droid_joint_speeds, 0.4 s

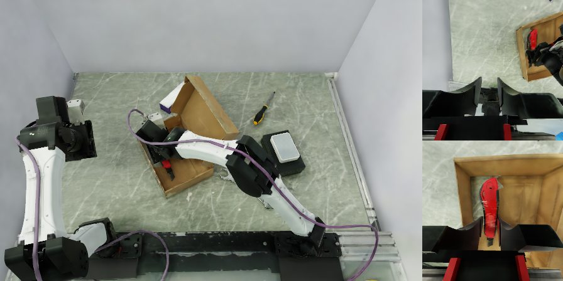R joints 60 138 112 -31 18 26, 320 166 34, 54 29 -79, 47 -88 -1, 34. L joints 12 62 67 -66 1 1, 219 353 216, 49 9 -87, 19 -98 1, 40. Camera -189 2 958, 52 -1 -85, -1 -100 1

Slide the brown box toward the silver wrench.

[0.00, 0.00, -0.01, 0.01, 0.00, 0.00, 1.00, 0.00, 0.00, 0.00, 0.00, 0.00, 0.00, 0.55]
